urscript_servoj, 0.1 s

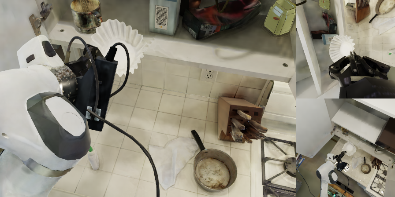R joints 14 -21 15 -113 -42 134 -28, 561 225 537, 83 -15 -53, -52 12 -85, 8. Camera 148 10 993, 60 16 -78, 25 -97 0
servoj([0.2395, -0.3682, 0.2701, -1.9782, -0.7375, 2.3382, -0.4952])
rq_move(232)

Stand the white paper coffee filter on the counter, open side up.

servoj([0.2400, -0.4816, 0.2988, -2.1434, -0.7626, 2.3277, -0.4068])
rq_move(234)
